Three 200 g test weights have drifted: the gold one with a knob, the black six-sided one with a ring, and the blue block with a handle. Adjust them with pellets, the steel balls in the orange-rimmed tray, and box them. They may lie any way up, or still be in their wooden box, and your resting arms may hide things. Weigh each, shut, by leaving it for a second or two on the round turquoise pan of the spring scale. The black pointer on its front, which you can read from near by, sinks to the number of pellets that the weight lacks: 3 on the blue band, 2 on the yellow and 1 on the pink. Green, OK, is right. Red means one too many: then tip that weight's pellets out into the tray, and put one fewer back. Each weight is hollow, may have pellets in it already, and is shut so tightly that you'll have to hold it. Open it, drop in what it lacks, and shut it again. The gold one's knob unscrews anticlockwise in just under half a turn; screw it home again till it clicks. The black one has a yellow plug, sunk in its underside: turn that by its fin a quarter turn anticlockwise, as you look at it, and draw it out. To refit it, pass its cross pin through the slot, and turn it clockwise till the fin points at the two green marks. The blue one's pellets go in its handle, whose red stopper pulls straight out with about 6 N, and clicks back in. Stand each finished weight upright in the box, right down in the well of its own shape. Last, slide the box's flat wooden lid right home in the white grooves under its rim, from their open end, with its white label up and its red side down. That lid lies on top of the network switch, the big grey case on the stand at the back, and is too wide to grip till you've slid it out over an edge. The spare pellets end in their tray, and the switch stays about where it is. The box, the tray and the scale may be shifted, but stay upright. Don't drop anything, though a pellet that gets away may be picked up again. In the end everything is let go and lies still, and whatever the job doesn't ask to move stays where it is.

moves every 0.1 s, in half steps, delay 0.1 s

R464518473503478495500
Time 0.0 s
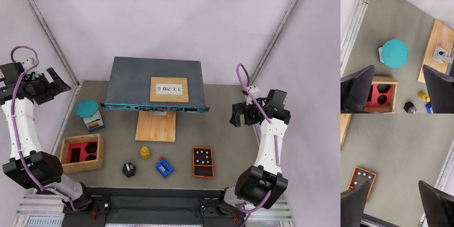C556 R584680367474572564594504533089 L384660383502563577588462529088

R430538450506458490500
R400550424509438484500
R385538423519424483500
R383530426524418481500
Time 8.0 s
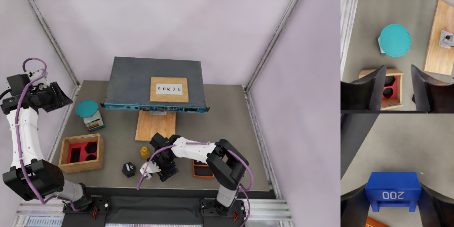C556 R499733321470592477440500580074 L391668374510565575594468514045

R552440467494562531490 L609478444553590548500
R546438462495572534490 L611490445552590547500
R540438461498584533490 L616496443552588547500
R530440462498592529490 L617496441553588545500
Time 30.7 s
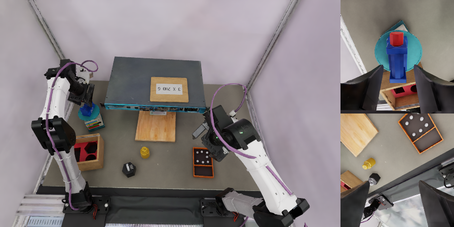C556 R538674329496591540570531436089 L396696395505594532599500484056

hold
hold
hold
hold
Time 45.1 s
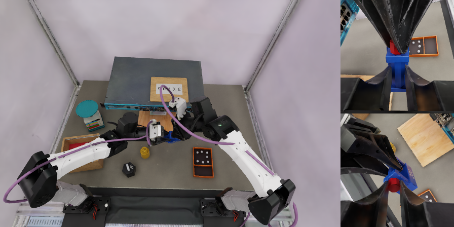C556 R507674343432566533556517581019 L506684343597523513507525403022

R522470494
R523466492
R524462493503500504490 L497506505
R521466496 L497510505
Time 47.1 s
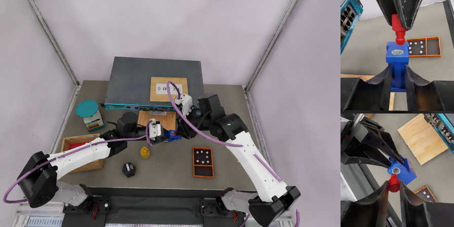C556 R511667341431564534555516582019 L506683344597522514508526404022

R501512498 L501502494
R501512498 L502502497
R501510498
R500506500
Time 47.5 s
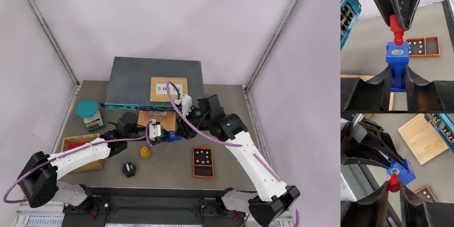C556 R511667341431564533555517582019 L506683343597522514508526404022

hold
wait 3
R523496496499506502490
R543494496500510504490
R565496495500516504490
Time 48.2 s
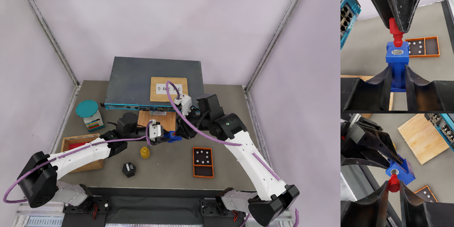C556 R511668342432565533556517581019 L506683343597522513507526404022

R577494490501518507490
R585508487499520506490
R593530490495520504490
R601560499492522502490
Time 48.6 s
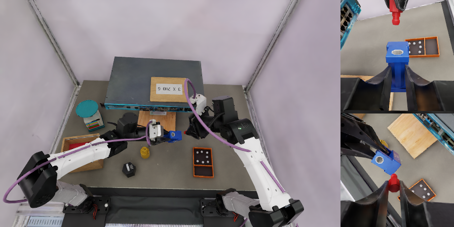C556 R524669343434562543566519573019 L506683343597522513507526404022

R603578504490520501490
R601588508494522503490
R600584514498522503490
R597580519503522502490
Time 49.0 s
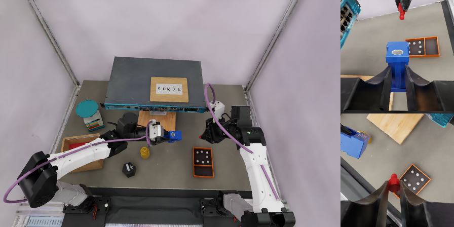C556 R542683344442566548577525558019 L506683343597522513507526404022

R596574528506522501490
R589580538503518495490
R583590544496516491490
R575602555487512482490
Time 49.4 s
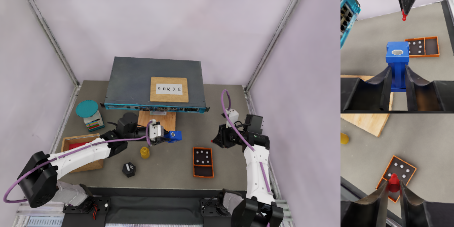C556 R558697347451568555586527544019 L506683343597522513507526404022

R573608561483512472490
R564610574473514458490
R557612582466516447490
R534592578461514442490
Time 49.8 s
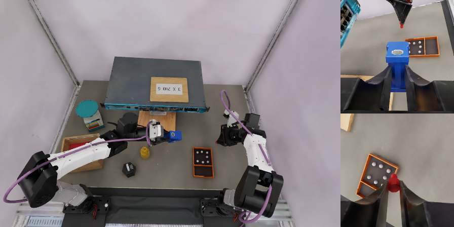C556 R567716355460579546590525535019 L506683343597522513507526404022

R522564581464514441490
R516536566473516446490
R514526549476516452490
R515522522483516465490
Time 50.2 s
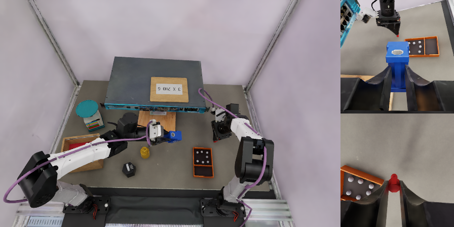C556 R566729366480594529594510532019 L506684343597522513507526404022

R518518505488514477490
R517508498493510484490
R514502499497508489490
R511504501498504492490
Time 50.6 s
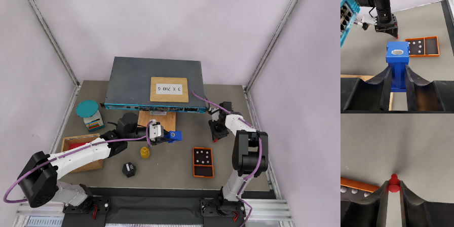C556 R567733367490596525596503527019 L506684343597522513507526404022

R509506500498504492490
R507506499497504494490
R507504499497504494490
R506502497498504495490
